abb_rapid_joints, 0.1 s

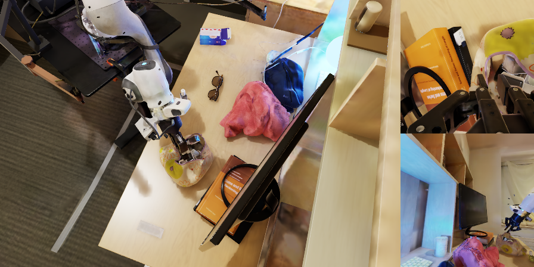R joints -28 43 5 -103 -28 183 -70, 740 -261 140, 57 -18 -80, -76 23 -60, 20. Camera 1074 -530 1138, -31 33 -89, 74 67 -1
MoveAbsJ [-27.9,42.5,5.3,-103.0,-27.5,183.3,-70.5], vmax, fine, tool0;
g_MoveTo 19.9;

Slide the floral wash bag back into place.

MoveAbsJ [-27.9,42.2,5.3,-103.5,-27.5,183.1,-70.4], vmax, fine, tool0;
g_MoveTo 20.2;
